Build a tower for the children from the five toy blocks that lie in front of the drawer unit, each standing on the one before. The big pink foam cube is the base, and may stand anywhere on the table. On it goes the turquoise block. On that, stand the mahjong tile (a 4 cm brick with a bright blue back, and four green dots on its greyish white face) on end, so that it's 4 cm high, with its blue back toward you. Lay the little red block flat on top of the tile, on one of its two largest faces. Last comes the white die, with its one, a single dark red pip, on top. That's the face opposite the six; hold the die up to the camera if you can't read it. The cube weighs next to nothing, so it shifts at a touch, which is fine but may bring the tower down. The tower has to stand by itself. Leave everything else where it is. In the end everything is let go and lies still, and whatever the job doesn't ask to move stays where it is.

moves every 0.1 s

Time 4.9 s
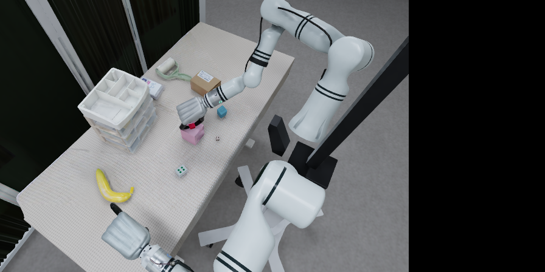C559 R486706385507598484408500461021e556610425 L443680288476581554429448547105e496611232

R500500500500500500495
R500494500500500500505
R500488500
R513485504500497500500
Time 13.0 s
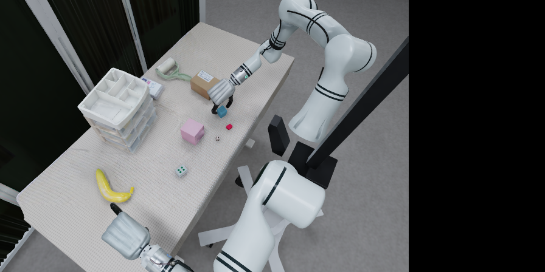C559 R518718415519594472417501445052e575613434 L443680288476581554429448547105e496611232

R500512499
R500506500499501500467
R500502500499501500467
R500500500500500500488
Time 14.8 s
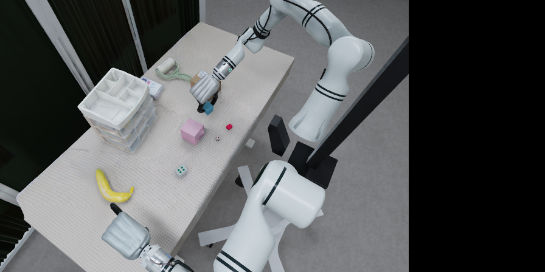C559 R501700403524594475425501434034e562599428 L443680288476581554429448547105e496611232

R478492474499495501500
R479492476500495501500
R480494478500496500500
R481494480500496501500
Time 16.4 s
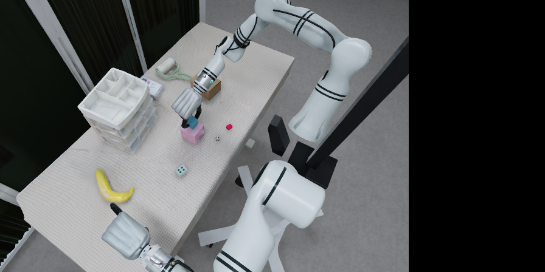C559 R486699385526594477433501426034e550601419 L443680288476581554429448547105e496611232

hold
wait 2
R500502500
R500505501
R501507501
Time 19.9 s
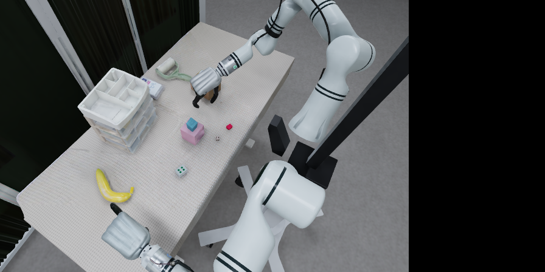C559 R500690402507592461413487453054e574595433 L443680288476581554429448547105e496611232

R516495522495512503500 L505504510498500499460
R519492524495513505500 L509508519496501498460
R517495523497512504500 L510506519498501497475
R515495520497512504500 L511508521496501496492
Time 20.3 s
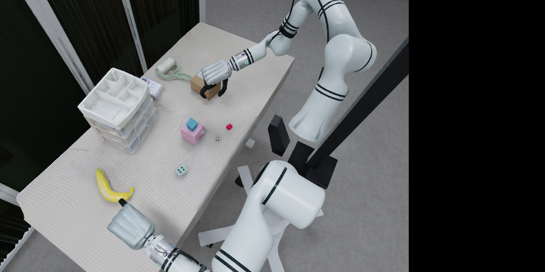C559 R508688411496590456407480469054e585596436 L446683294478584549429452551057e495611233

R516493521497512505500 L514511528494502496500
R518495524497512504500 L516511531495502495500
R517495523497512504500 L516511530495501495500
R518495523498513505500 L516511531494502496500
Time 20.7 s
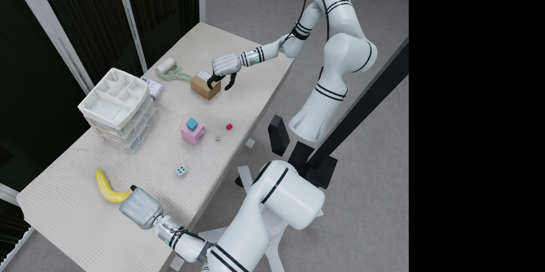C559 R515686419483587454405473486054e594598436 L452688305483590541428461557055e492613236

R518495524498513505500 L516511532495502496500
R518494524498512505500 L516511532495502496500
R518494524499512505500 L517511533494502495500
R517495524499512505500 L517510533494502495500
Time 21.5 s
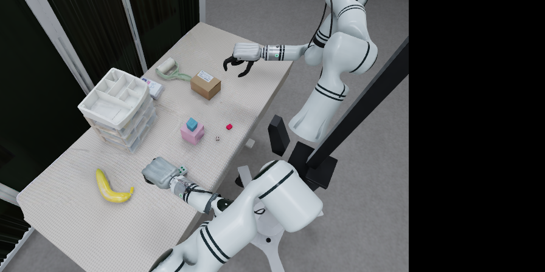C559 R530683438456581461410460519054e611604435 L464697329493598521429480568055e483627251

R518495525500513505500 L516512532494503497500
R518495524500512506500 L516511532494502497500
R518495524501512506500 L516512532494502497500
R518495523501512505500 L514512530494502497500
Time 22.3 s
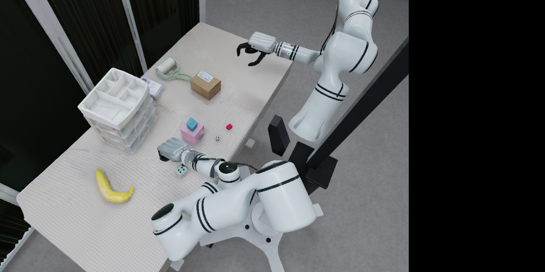C559 R542681453438575476424450542054e620609431 L473706349499600505433496575055e479639274

R508497511501505502500 L505509508
R506497510501504502500 L504507507498501499500
R505498508501503502500 L504506505
R504498507 L503504505
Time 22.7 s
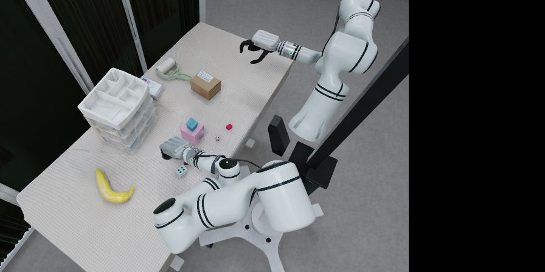C559 R545680456435574480427448545054e621610430 L474709351500600502434498575055e479640278

R504498506500502501500 L502505504499500500500
R504498507500503501500 L503505505
R504498508501503501500 L503505505498501500500
R502498505 L501503503
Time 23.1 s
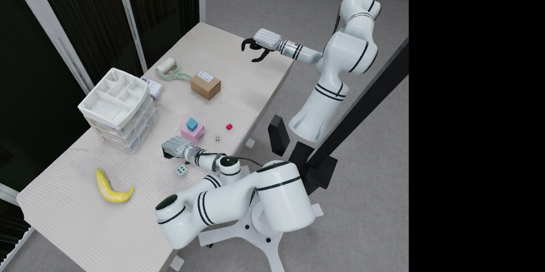C559 R547680458434573482429447547054e622611430 L475711352500600500435500576055e480641280

R501498502
R500499501
hold
R499499501
R499499502
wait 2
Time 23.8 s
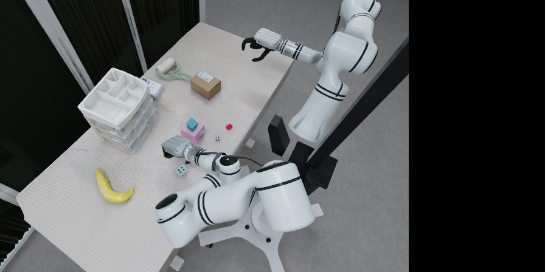C559 R547680459434573483430447547054e622611430 L475711353500600500435500576055e480641280

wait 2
L499505489
L498510477
L498514472
L499514476
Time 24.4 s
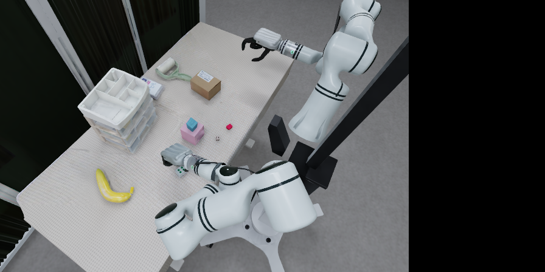C559 R547680459434573483430447547054e622611430 L475715345500600501435500576055e480641275

L500517486
L499519494
L501515500
L501511499
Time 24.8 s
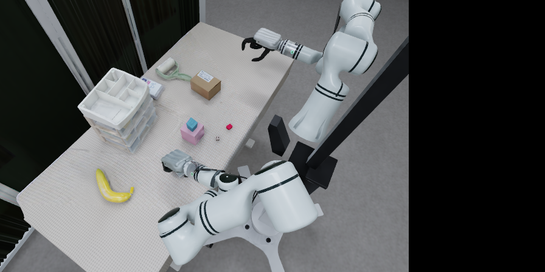C559 R547680459434573483430447547054e622611430 L474721343500600500435500576055e482643273

L501506499500500499466
L502502499500500499466
L501500499500500500489
L501500499500500500494
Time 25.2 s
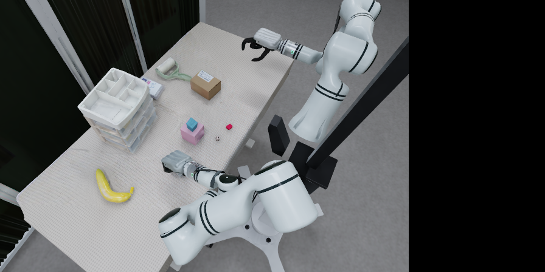C559 R547680459434573483430447547055e622611430 L474722343500600500435500576029e482643272

L501500499500500500494
L501500499500500500494
L500494500500500500504
L500488500
L499489500501507500500
L498492500501514500500
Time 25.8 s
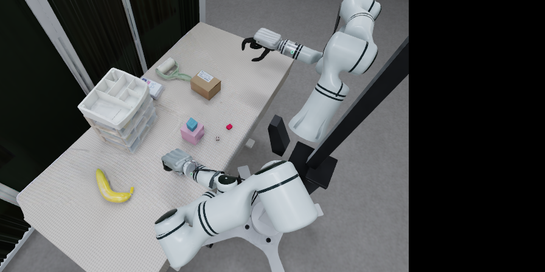C559 R547680459434573483430447547055e622611430 L475718343501600501440500580029e480639271

L498495498499518501500
L499495499499518501500
L500496499499518501500
L498496498499518501500
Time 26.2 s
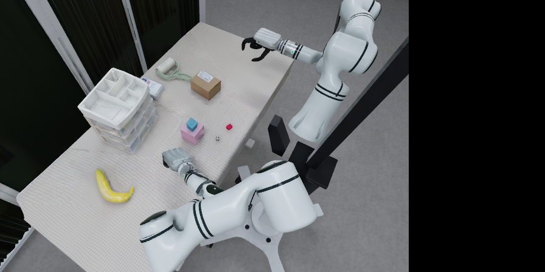C559 R547680459434573483430447547055e622611430 L475716343502600501462500592029e475627267

L497496498499519501500
L497496498499519501500
L497496498499519502500
L497497498499518502500
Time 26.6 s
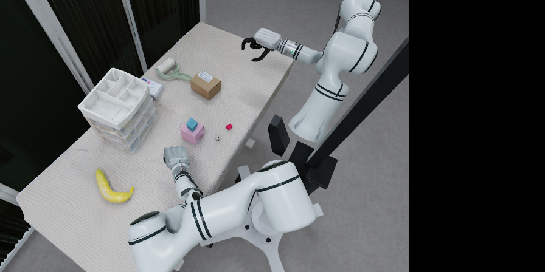C559 R547680459434573483430447547055e622611430 L476714344503600501486499599029e473617265

L497499498499518502500
L497500499499519503500
L496502499499519503500
L496505498499519503500
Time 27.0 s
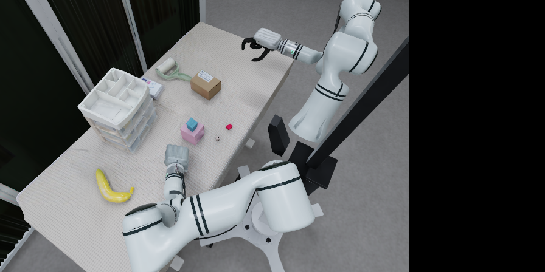C559 R547680459434573483430447547055e622611430 L476714344503600500512500599029e471612268

L495506498500516503500
L497507499500513502500
L499507499500511501500
L499504500500507501500
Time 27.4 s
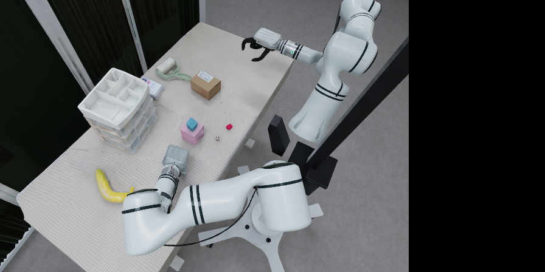C559 R547680459434573483430447547055e622611430 L475717343501600500528500596029e470612275

L499502500
hold
hold
hold
L500503500
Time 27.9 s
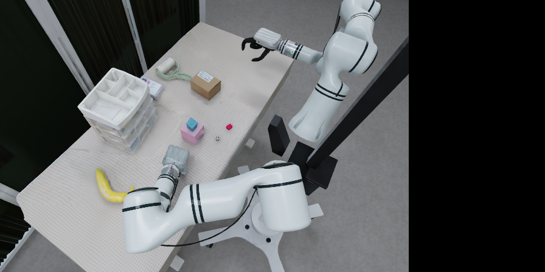C559 R547680459434573483430447547055e622611430 L475717343501600500529500596029e470612276

L500506500
L500507499
L500507498
L500506499
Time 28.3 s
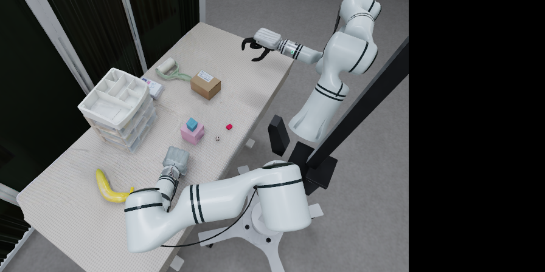C559 R547680459434573483430447547055e622611430 L475720343501600500530500596029e470614276

L501506499
L500505500
L500504499
L500502500500500500533
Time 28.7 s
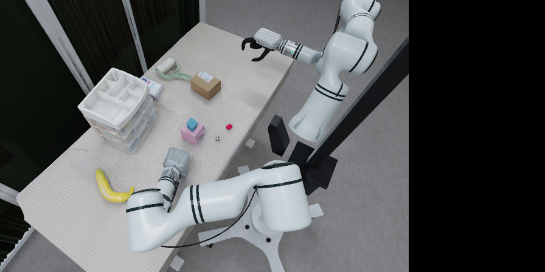C559 R547680459434573483430447547055e622611430 L475721343501600500529500596032e470616276

L500501500500500500533
L500500500500500500518
L500500499500500500505
hold
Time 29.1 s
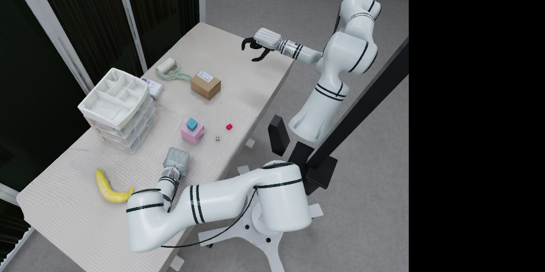C559 R547680459434573483430447547055e622611430 L475722343501600500530500596049e470616276

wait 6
L500495500
L500490500
L499486501
L499483502
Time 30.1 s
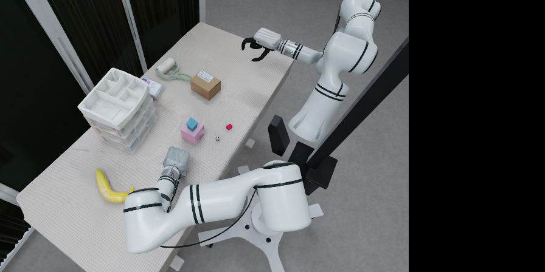C559 R547680459434573483430447547055e622611430 L475718342501600499530500596049e470613275

L499485502503499508500
L499488502505499515500
L503491500505498514500
L502491501506499515500
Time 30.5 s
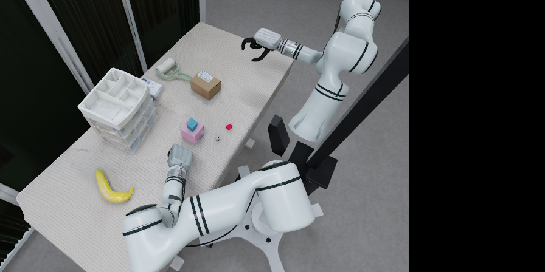C559 R547680459434573483430447547055e622611430 L474713343479598506530501595049e472613266

L503492500506499515500
L506493500506499514500
L508493500506499514500
L508493500506498515500
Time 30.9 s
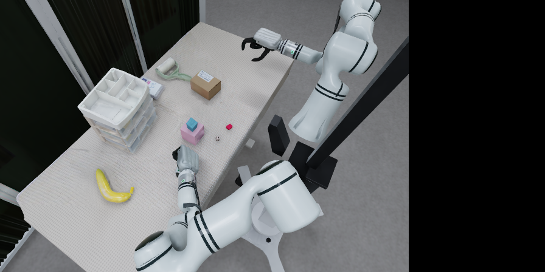C559 R547680459434573483430447547055e622611430 L476710341455588513530501595049e478620255

L508494500506498515500
L508495499506499514500
L507496499507499515500
L508498497506499516500
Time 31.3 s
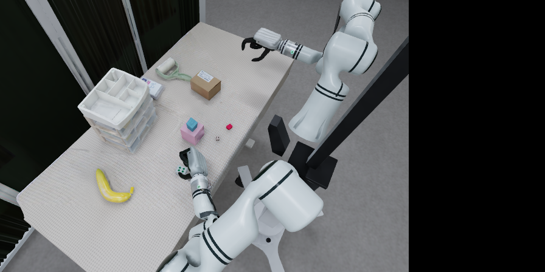C559 R547680459434573483430447547055e622611430 L478708341435573519529501596049e486631248

L507503498506500516500
L505506499506500515500
L503505499503500509500
L502505500502500506500
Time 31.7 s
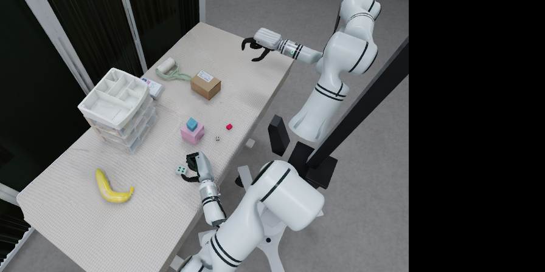C559 R547680459434573483430447547055e622611430 L480710340423560523529500596049e494640247

L499505501503500507500
L501508501503500508500
L501506501502500507500
L501503501501500504500
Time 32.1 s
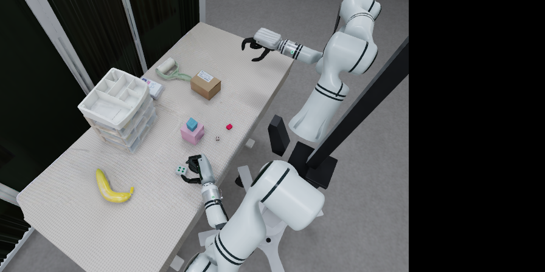C559 R547680459434573483430447547055e622611430 L480712340418551525529500596049e497645249

hold
hold
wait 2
L494504503
L489507506
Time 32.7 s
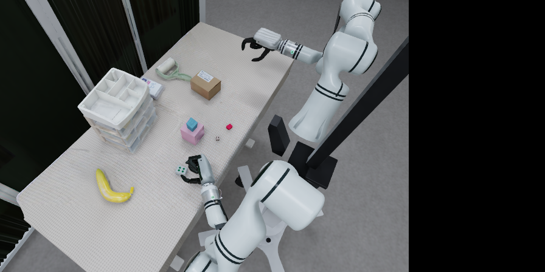C559 R547680459434573483430447547055e622611430 L479713341418551525530500596049e497647250

L487508507
L489509507
L494515504
L497519502
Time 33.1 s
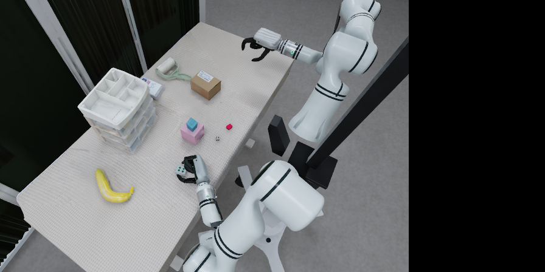C559 R547680459434573483430447547055e622611430 L475719342418551525529500596049e497649255

L500516501
L501511501
L500505501500501500465
L500502501500501500465
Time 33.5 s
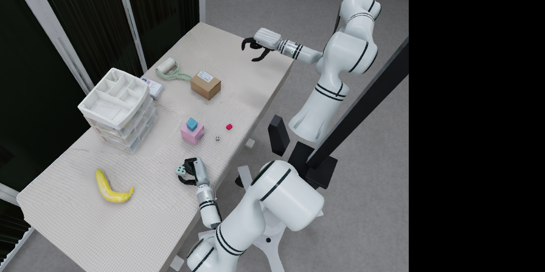C559 R547680459434573483430447547055e622611430 L475723342418551525530500596033e499652257

L500500501500501500485
L500500501500500500494
L500499501500500500494
L500499501501500500494
